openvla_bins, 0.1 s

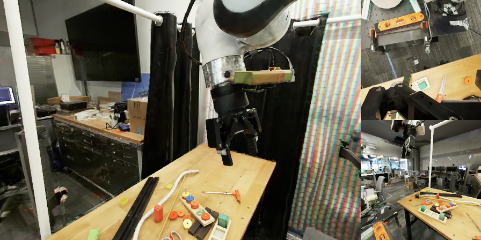R 135 87 383, 21 98 1, -81 18 -55, 81. Camera 606, -1 -97 -25

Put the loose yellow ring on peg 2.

125 133 136 129 125 129 253
